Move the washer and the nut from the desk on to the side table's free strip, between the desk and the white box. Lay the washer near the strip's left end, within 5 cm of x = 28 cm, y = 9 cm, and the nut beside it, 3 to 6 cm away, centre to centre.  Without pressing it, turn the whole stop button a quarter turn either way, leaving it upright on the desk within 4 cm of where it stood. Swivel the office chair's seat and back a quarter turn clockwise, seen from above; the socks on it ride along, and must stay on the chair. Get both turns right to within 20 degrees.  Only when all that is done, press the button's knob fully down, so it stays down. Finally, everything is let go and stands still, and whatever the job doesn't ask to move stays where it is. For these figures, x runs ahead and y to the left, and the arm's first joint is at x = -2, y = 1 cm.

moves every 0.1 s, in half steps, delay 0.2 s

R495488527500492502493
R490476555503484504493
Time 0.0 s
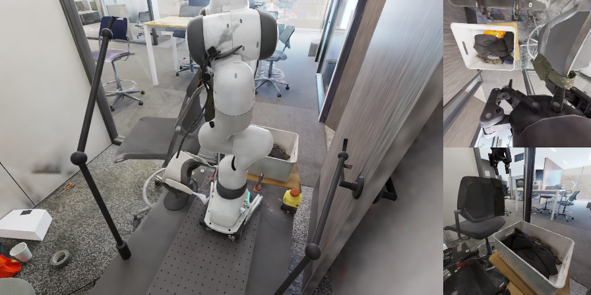C538 R508603526503598518403498526088e505528394

R486466578503478506494
R481462595503474508494
R476464604502472510494
R475468600502472510494
R467478599500472510494
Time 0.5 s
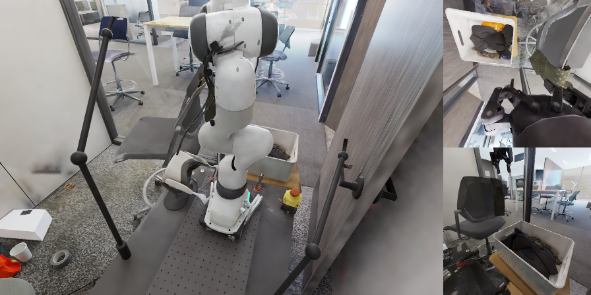C538 R506599534500598521401497517079e507528400

R459486597499472508495
R454490592497474509500
R448494593497474509500
R446496593497474509500
R447496591497474509500
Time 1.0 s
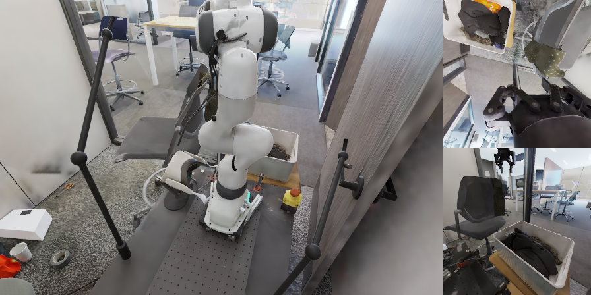C538 R500596551494597523400493501070e510528415

R445496591497474509491
R443496592499474508491
R445496589499474508493
R445496591499474508500
R446496593497474509500
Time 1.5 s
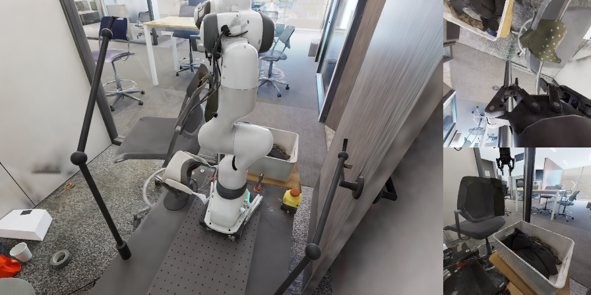C538 R489597567487596523402490485061e511533432

R448496593499474508500
R446500595499474508491
R446506595499474508491
R456508583499478506493
R464522570499484504493
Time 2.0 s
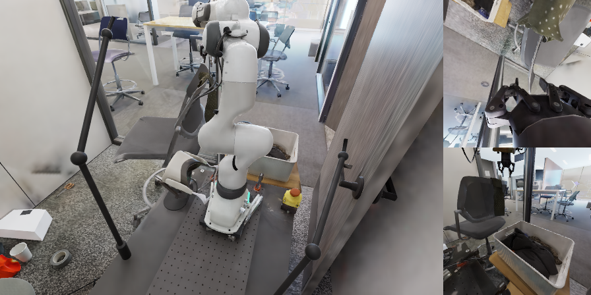C538 R480597581480595522405487472056e511541446

R475530555498490502493
R480532544498492500493
R489522528500494498500
R492518522500496498492
R495514517500496498492
